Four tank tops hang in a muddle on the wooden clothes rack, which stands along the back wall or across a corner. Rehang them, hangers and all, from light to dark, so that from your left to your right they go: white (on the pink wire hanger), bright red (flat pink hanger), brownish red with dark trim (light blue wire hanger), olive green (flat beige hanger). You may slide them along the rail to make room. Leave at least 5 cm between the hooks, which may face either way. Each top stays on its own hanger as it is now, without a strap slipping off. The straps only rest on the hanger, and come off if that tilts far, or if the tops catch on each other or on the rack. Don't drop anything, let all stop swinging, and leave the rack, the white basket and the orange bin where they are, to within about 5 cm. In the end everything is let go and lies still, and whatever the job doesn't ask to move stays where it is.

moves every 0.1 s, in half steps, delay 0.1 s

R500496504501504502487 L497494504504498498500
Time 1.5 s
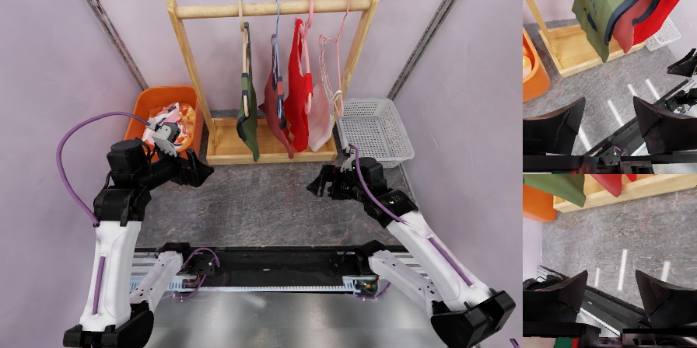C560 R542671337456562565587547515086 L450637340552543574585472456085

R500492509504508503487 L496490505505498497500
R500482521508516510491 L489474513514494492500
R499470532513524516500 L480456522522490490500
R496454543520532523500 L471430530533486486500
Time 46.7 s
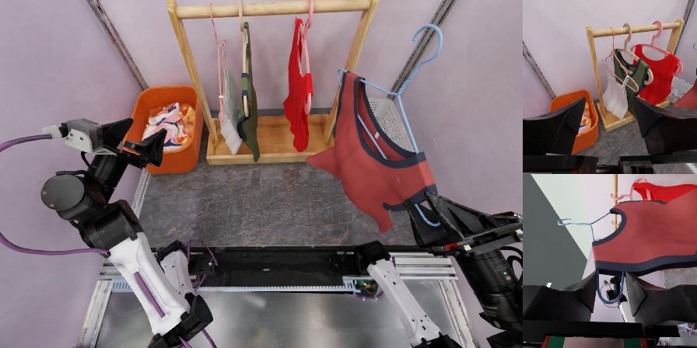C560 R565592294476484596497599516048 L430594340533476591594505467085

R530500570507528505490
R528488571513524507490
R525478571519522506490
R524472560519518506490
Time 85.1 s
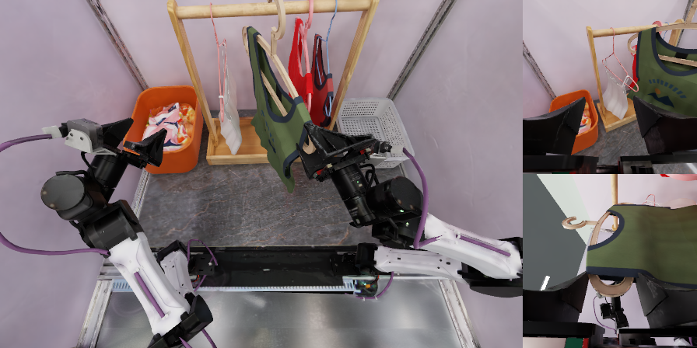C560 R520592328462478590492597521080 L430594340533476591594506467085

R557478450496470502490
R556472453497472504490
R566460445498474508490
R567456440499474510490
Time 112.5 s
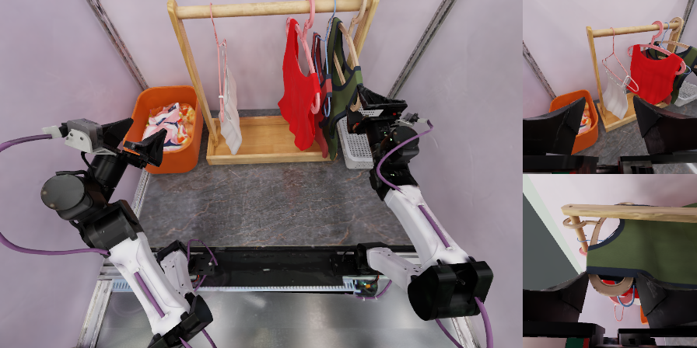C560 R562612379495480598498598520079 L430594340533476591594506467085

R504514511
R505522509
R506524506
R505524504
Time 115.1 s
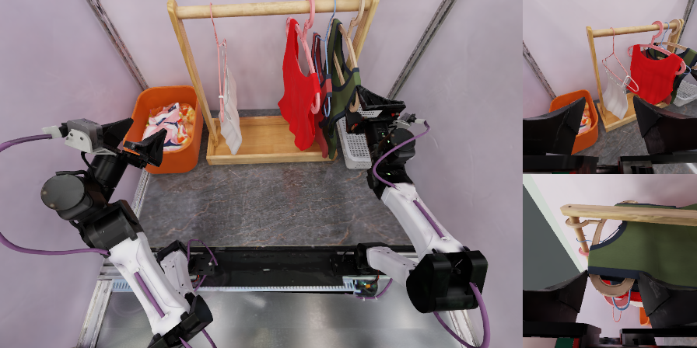C560 R562615381494477597498597523085 L430594340533476591594506467085

R502510483
R504508461
R504510445
R505516438493500499500
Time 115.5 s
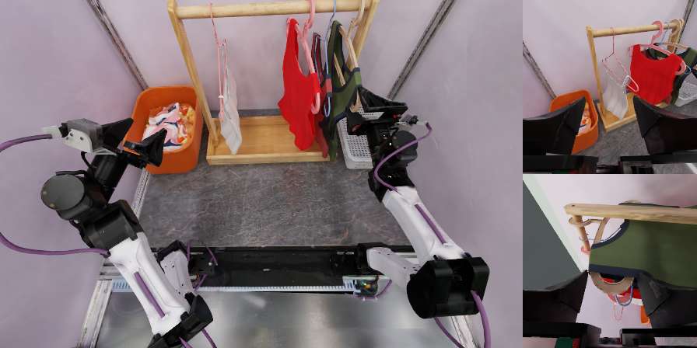C560 R563613377494475597498597524085 L430594340533476591594506467085

R505520438492500498500
R505530438488500500500
R505538443486500499500
R501542461486500499500
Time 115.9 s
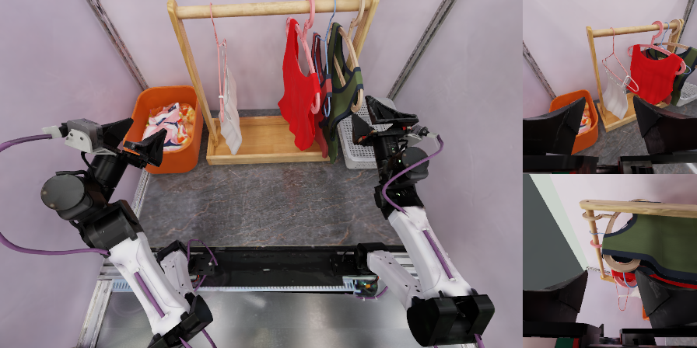C560 R564610365494472596497596528085 L430594340533476591594506467085

R500544470483500498500
R501548481483500498500
R501548481483500498500
R499544482484500500500
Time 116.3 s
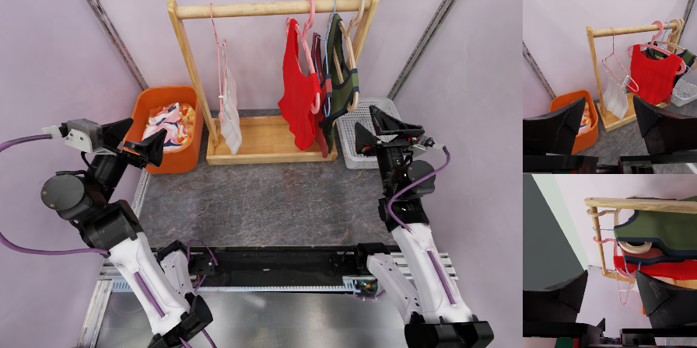C560 R564611358494472596498596528085 L430594340533476591594506467085

R500536484486500499500
R500536491486500499500
R500540496486500499500
R500540496486500499500
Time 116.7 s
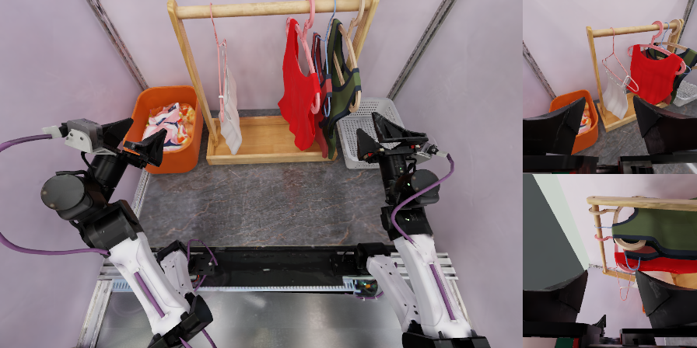C560 R564611353495472596498596528085 L430594340533476591594506467085

R500542496486500499500
R499536498486500499500
R499534503488500500500
R499532510488500500500
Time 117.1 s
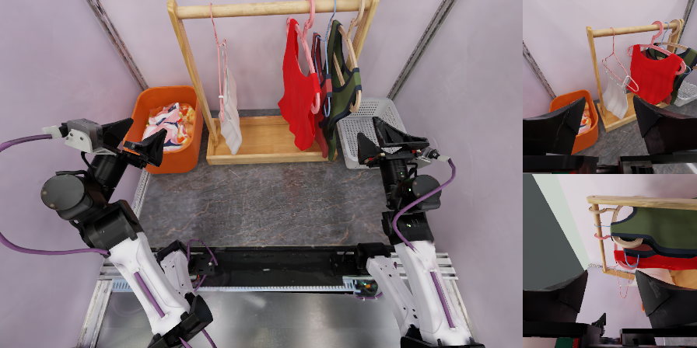C560 R565612351495472596498596528085 L430594340533476591594506467085

R500532512488500500500
R499530510488500500500
R499528510488500500500
R499526510490500499500
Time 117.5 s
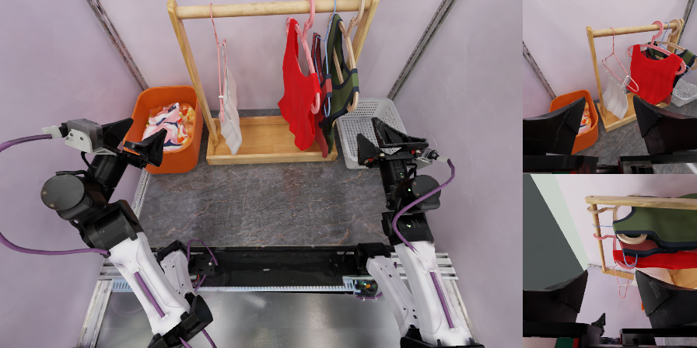C560 R565613351495474596498597526085 L430594340533476591594506467085

R499520507493500499500
R498512505
R500506504
hold
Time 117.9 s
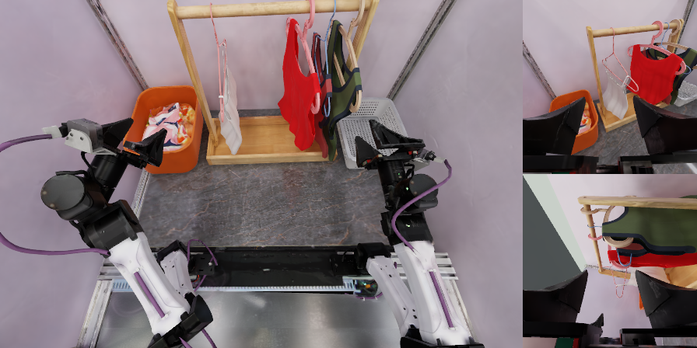C560 R565616352495478597498597522085 L430594340533476591594506467085

hold
R499496498
R499496498
R499496498
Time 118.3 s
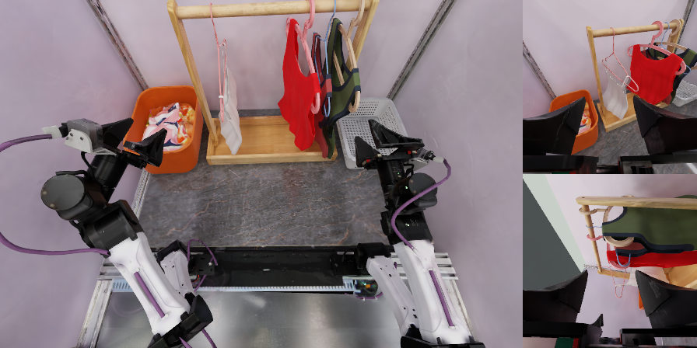C560 R565617352495478597498598522085 L430594340533476591594506467085

R499496498
R502496499
R502496499
R502496499
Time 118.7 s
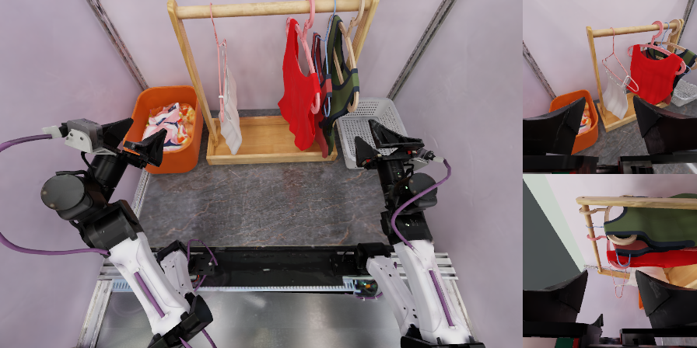C560 R565617352495478597498598522085 L430594340533476591594506467085

R499496498
R499496498
R499496498
R502496499
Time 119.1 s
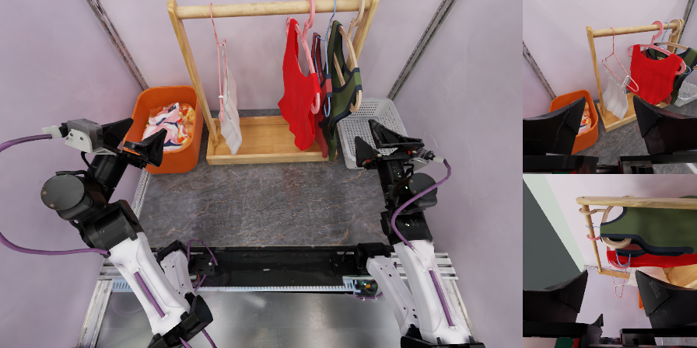C560 R565617352495478597498598522085 L430594340533476591594506467085

R502496499
R499496498
R499496498
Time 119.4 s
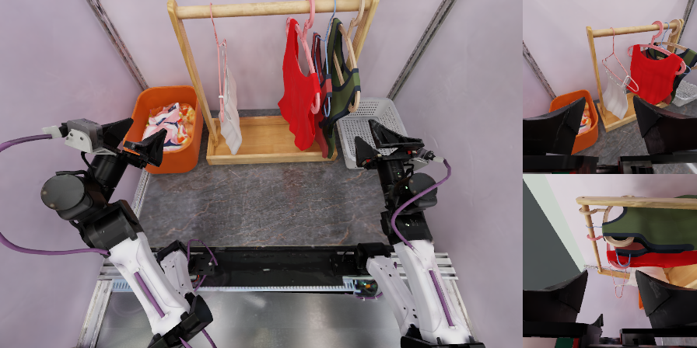C560 R565617352495478597498598522085 L430594340533476591594506467085

R499496498
R502496499
hold
hold
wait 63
done
